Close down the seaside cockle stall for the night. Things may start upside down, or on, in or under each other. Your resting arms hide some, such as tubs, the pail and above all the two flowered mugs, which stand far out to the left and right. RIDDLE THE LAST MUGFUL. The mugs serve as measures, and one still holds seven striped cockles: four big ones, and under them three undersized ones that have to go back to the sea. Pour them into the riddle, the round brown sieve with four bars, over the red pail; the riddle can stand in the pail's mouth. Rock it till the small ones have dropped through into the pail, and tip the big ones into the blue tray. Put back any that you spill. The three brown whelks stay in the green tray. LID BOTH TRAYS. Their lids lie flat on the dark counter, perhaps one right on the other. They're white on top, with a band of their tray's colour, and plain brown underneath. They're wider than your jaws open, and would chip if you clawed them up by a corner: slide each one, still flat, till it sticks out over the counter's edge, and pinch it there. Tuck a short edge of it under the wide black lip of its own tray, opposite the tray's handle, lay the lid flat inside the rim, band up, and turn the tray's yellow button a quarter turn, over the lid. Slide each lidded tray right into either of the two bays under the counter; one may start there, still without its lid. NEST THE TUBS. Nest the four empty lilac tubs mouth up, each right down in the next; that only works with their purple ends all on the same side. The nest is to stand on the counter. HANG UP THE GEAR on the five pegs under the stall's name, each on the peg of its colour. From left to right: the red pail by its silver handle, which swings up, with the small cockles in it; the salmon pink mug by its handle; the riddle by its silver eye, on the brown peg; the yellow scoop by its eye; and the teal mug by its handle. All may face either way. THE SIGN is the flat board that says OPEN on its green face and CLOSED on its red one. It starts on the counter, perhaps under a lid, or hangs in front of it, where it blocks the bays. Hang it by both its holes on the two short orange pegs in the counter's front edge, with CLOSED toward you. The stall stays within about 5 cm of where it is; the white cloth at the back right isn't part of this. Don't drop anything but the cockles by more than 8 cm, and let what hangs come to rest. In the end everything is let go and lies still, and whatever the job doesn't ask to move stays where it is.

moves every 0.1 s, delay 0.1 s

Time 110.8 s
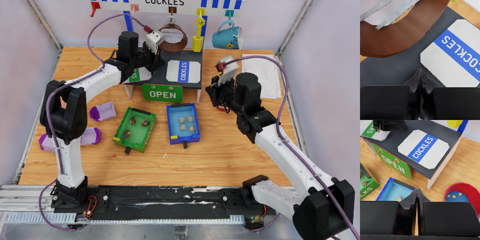C563 R533658361449531580585504552000 L493678409570539560566498425000

R540497438502486502500 L502503508504499500500
R536498437502485502500 L501501507504499500500
R535497441503486502500 L501501506503499500500
R532497444504487503500 L500502506503499501500
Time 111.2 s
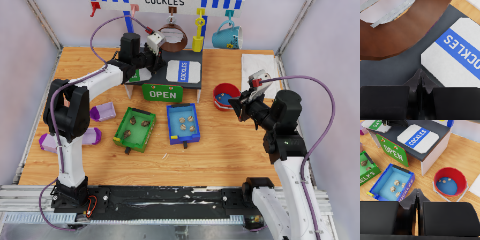C563 R551653346446525581584504554000 L493679409570539560565498424000

R533496460505494501500 L500501506503499501500
R533490474506499498500 L500502506503499501500
R515488485507497497500 L500501505
R501491491506494497500 L500501504
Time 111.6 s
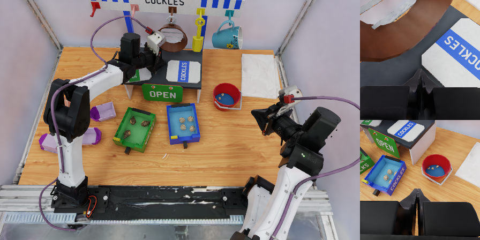C563 R567652336452523585587504548000 L493679410570538560565499424000

R492497494504493498500 L500501502
R493498496503494498500
R495498497504496498500
R497497498504496498500
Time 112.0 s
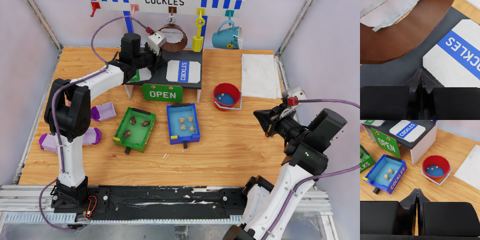C563 R567651335449523583586503551000 L493679411570537561566500424000

R498497499503497498500
R499498499502498499500
hold
hold
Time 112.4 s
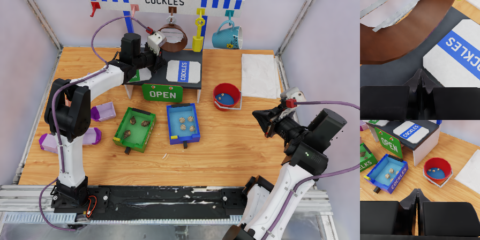C563 R566650334446521582584500555000 L493679411570537561566501425000

hold
hold
hold
L501502500
L503503500499499500500
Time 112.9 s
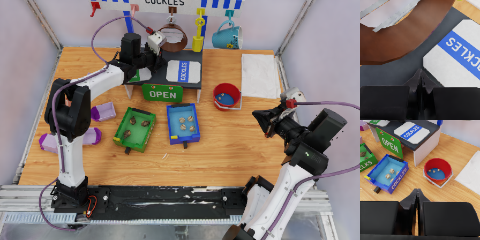C563 R566650334446521582583500555000 L494679411570537561566501425000

L508503500
L513503499
L517503497
L519504496
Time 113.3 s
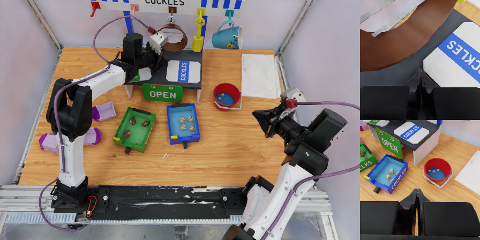C563 R566650334446521582584500555000 L495679412569537563567502426000

L520504495
L522504494497500499500
L523504493497500498500
L523504492496500498500
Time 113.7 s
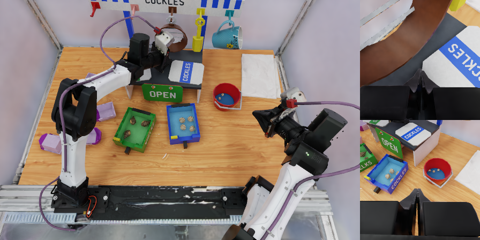C563 R566650334446521582584500555000 L500679412568537563567504426000

L517504493496501498500
L515504494496501498500
L514504494496501498500
L514504494496500498500
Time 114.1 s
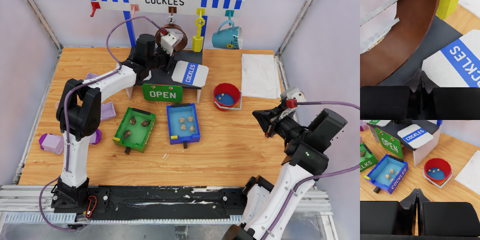C563 R566650334446521582584500555000 L505679412568536563567504426000

L512504494496501499500
L512504494496501499500
L512503494496501498500
L512503494497501498500
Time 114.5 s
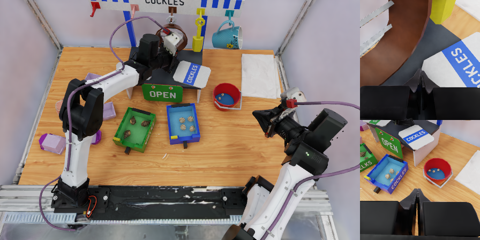C563 R566650334446521582584500555000 L508679412568537563567504426000

L513503493497501498500
L511503493497501498500
L509503493497501498500
L506503494497501498500
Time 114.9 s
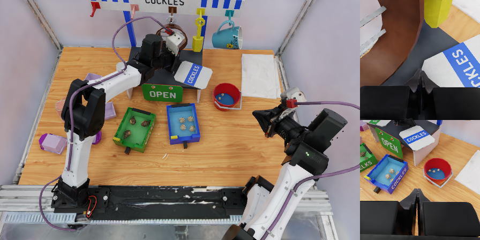C563 R566650334446521582584500555000 L510679411568536563567504426000

L505503494496501498500
L505503494496501498500
L505503494496501498500
L505503494497502499500
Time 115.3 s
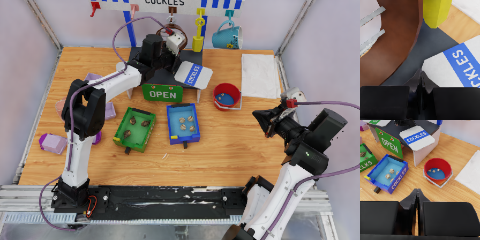C563 R566650334446521582584500555000 L510679411568536564567503426000

L505503495498502499500
L504503495
L503503496
L502503497
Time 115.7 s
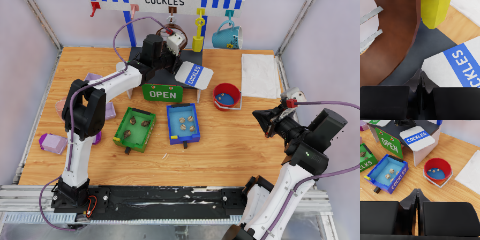C563 R566650334446521582584500555000 L511679411569537563567501426000

L501503498
L501503498
L501502498
L500503499
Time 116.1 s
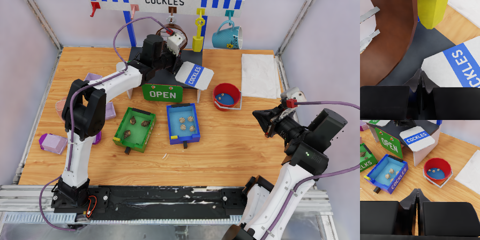C563 R566650334446521582584500555000 L511679410569536562567501425000

L500503499
L499503499
L499503500
L499502500
L499502500
L500502500
L499503500
L499502500
L499502500
L500502499
R500498512510496491527 L492503499498500501500
R501496523520492482527 L484502499497500502500
R497501534529487474523 L482492499497500502500
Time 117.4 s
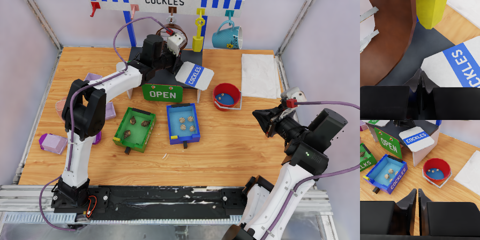C563 R566650335446520582583497555014 L512679410570536562566500425000

R493508539534483471500 L480483498496500503500
R492512542537481469500 L483471498498499502500
R492512543540480468500 L483457502500498501500
R490512542542480469500 L474454496504496499500
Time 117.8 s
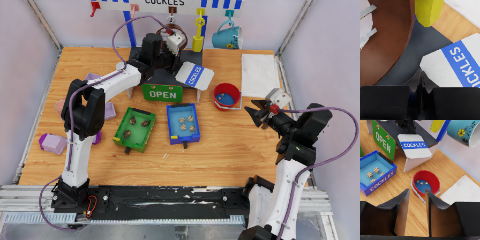C563 R564655345436513576569467564026 L511679409571539558564498423000

R487511539544479469500 L466449490508494497500
R484511536545478470500 L451447478510492495500
R483509534547478471500 L442444471512491495500
R482511532547478473500 L438443468513490494500
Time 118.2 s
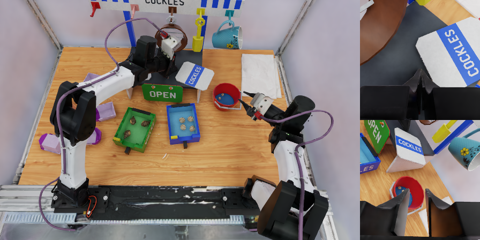C563 R561664359425508566547436561026 L504679400569544557565496424000

R481511529547478475500 L437440469514490493500
R480512528547478477500 L439441468515490492500
R480510528548478478500 L440441468516491492500
R482506532548479479500 L442444466515491492500
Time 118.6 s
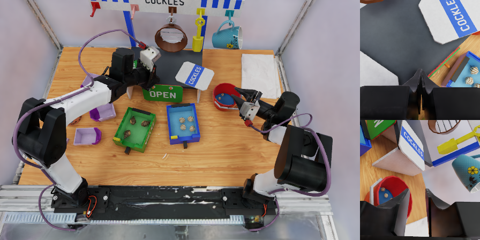C563 R558675370415504552524414545026 L486676384566545560569495428000

R483507532547480481500 L443447465514492493500
R479507530540483485500 L443450463513492494500
R475510528533486488500 L443456460512493494500
R470506517521490493500 L444462456510494495500
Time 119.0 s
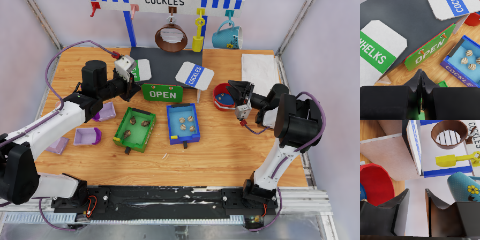C563 R554682382407501538505401514026 L469669370564539567574495432000

R468500509513493496500 L446468453508495496500
R477496501508496498500 L448470451507497496500
R486495500505498499500 L450473449507498496500
R495497500504500499500 L453475446507500496500
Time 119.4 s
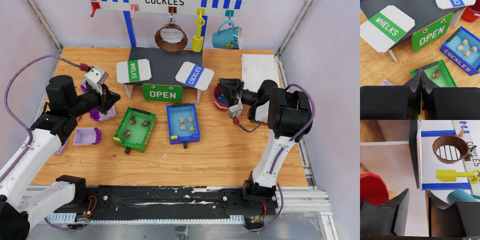C563 R546683385404500529501400503026 L453663355561534572577494437000

R497498501503501499500 L457478443506502496500
R497499500 L456476449508499497500
R497499500 L455476454509496498500
R497499500 L459475466510495501500
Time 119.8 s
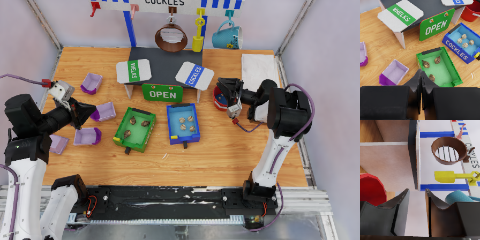C563 R546683385404500529501400501026 L435657340557527578582492443000

R497500499 L465472476511495504500
R497500498 L484475485511500506500
R498500498 L497481490509503506500
R499500498 L505486494507504505500
